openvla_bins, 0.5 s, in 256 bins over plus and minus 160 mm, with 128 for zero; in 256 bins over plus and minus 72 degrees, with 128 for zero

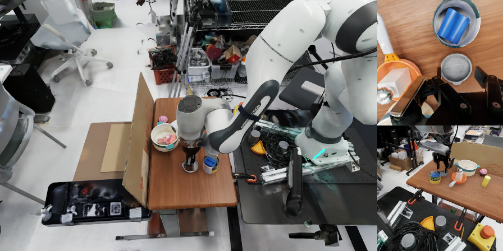R 13 151 885, 3 63 78, -15 77 -62, 62. Camera 824, 0 -63 -78

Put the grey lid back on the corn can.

128 128 128 128 128 128 180
